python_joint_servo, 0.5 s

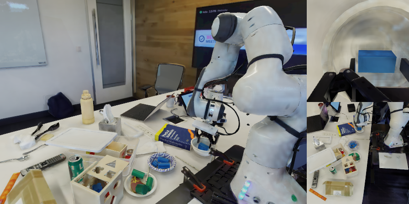R joints -39 43 2 -133 24 180 18, 370 -308 47, 7 1 -100, 99 15 7, 72. Camera -100 555 651, 69 -64 -34, -67 -74 3
arm.servo_j([-0.689, 0.758, 0.042, -2.321, 0.427, 3.144, 0.321])
arm.gripper.move(0.072)

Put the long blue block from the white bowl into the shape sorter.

arm.servo_j([-0.695, 0.794, 0.047, -2.296, 0.451, 3.154, 0.294])
